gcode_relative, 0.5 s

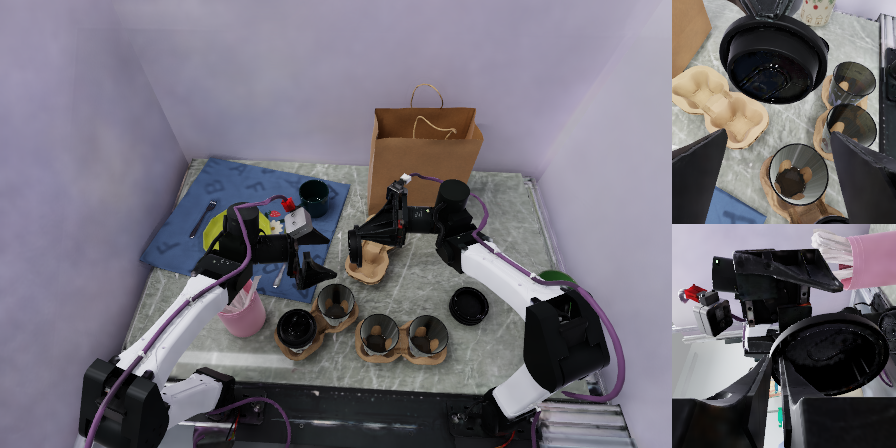R 299 6 294, 3 100 -4, -11 -4 -99, 9. L 264 76 247, 23 -95 -19, -96 -25 10, 86. Camera -120 39 935, 56 3 -83, 5 -100 0

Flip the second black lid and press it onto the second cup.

T1 G91 G1 X0.0 Y0.5 Z-0.3 A-0.1 B0.0 C0.1 S6.9
T2 G91 G1 X7.4 Y-13.7 Z-3.3 A-2.8 B-0.8 C-1.0 S87.2
